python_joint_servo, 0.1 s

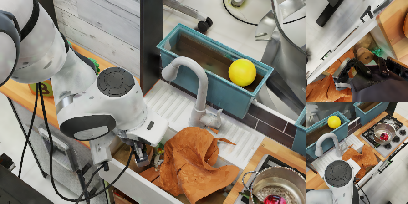R joints 8 68 -7 -98 46 175 0, 610 -35 -38, 17 -1 -99, 61 79 10, 62. Camera 179 -400 941, 47 35 -81, 60 -80 0
arm.servo_j([0.147, 1.190, -0.117, -1.709, 0.797, 3.052, -0.007])
arm.gripper.move(0.062)

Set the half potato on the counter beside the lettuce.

arm.servo_j([0.191, 0.968, -0.158, -1.907, 0.800, 3.013, -0.004])
arm.gripper.move(0.021)
